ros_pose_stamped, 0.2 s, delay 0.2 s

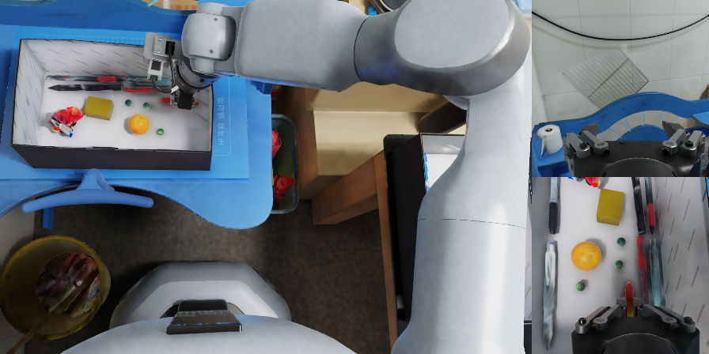R 500 58 30, 8 27 -96, 100 -6 7, 10. L 414 325 327, 93 -27 -26, -28 -96 0, 90. Camera 153 0 906, 21 -14 -97, -4 -99 13
right_pose: {position: {x: 0.4998, y: 0.0576, z: 0.0300}, orientation: {x: -0.717, y: -0.683, z: -0.123, w: 0.069}}
right_gripper: {position: 0.0098}
left_pose: {position: {x: 0.4141, y: 0.3249, z: 0.3271}, orientation: {x: 0.787, y: -0.112, z: 0.601, w: 0.083}}
left_gripper: {position: 0.0898}

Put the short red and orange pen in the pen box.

right_pose: {position: {x: 0.5003, y: 0.0583, z: 0.0289}, orientation: {x: -0.717, y: -0.683, z: -0.122, w: 0.068}}
right_gripper: {position: 0.0000}
